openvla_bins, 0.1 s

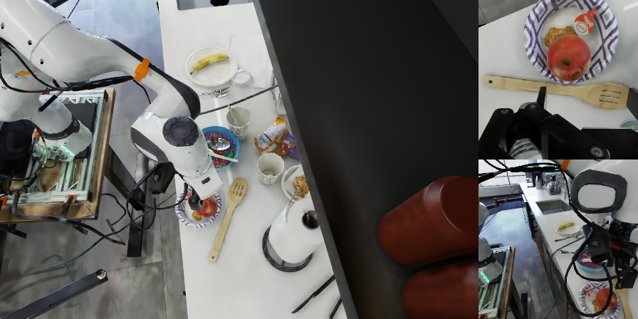R -102 95 907, 3 44 90, 19 -88 43, 84. Camera 1010, 1 -45 -89

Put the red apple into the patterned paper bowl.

128 128 128 128 128 128 240
